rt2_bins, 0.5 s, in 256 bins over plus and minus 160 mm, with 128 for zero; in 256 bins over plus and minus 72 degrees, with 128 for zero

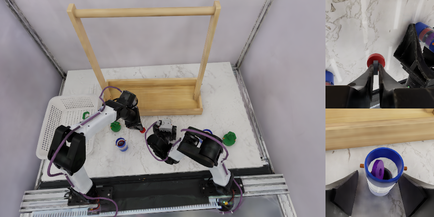R 322 -70 28, 95 -21 -22, -20 -98 5, 66. L 305 67 78, 18 -35 -92, 5 -93 37, 7. Camera -105 -36 965, 50 -2 -87, -6 -100 -1

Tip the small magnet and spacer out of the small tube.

0 128 128 128 128 128 128 59 128 128 128 128 128 128 255
